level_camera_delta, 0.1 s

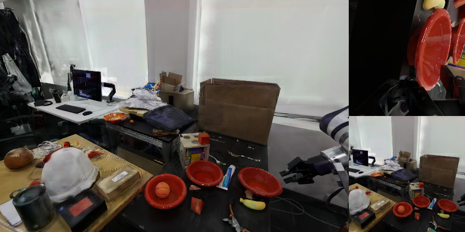R 491 489 521, -81 58 10, -58 -81 7, 40. Camera 564, 0 36 93, 100 -1 0

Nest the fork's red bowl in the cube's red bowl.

R484527500499499500488
